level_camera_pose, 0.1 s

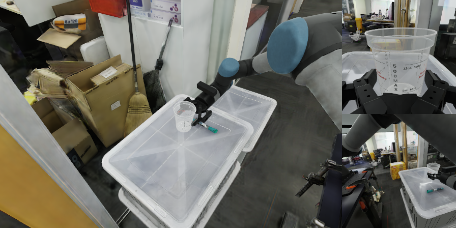R 35 612 596, -70 16 -69, -71 -4 71, 76. Camera 713, -3 70 72, 100 5 0
R509653399430516431429496571076

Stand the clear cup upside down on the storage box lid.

R507648396431515429428471563076
